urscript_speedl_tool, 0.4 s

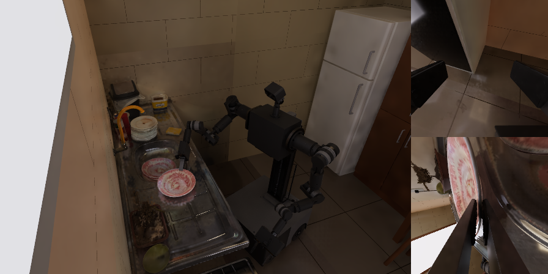R -152 1121 1284, -15 58 -80, 10 82 57, 6. L 304 1462 900, -58 68 -45, -61 0 79, 86. Base. Head -12 30. Camera 1175, 0 56 83, 100 0 0

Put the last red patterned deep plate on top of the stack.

speedl(in_tool([0.006, -0.010, -0.062, 0.46, -0.01, -0.01]), a=5) # right
rq_move(255) # right
speedl(in_tool([0.000, 0.000, 0.000, 0.00, 0.00, 0.00]), a=5) # left
rq_move(0) # left
set_base([0.000, 0.000, 0.003])
set_head([0.00, 0.00])
